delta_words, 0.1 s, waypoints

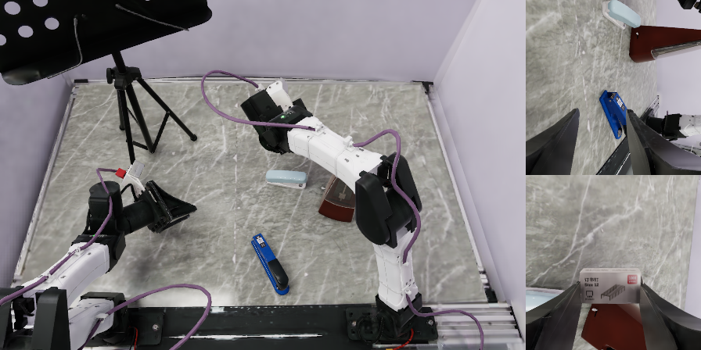R 121 796 614, 38 59 71, 79 -60 8, 56. L -161 845 424, 70 35 62, 48 -88 -4, 47. Camera 952, 2 85 53, 100 -2 0

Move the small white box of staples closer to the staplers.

R left 37 down 10 near 34 tipnear 2 ccw 1 tipright 1 close 2 L right 16 down 22 near 14 tipnear 8 ccw 6 tipright 3 close 1
